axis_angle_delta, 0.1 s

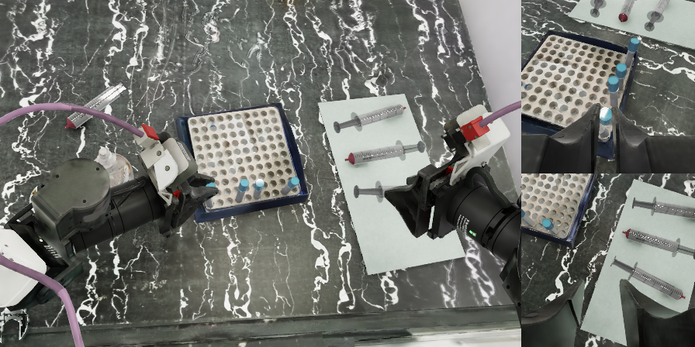R 263 -253 166, 73 46 -51, 53 -85 -1, 36. L 270 3 103, 51 -84 -16, -85 -52 5, 14. Camera 23 15 703, 41 -13 -90, 1 -99 14

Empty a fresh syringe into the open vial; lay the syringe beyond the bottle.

right position: -0.1 -0.1 -0.1; rotation: -0.09 0.86 -0.50 0.5; gripper: 3.6
left position: 0.5 0.4 -0.1; rotation: -0.98 0.18 0.04 1.3; gripper: 0.0
